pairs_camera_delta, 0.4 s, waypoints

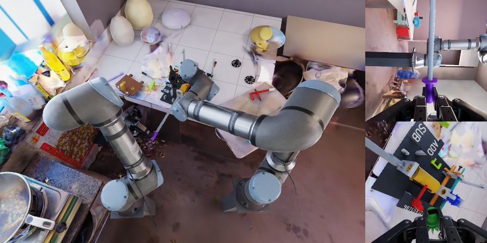R 45 -232 1094, 9 -6 99, -21 -98 -4, 20. L -164 74 1044, 87 43 -24, -1 -46 -89, 14. Camera 1068, -2 -47 -89

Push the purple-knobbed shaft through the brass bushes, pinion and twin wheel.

R: position x=-37 y=+4 z=+30 rotation rx=-0.4 ry=+0.2 rz=-29.1 grip=-20 | L: position x=+0 y=+0 z=+0 rotation rx=-0.1 ry=+0.0 rz=+0.0 grip=-14
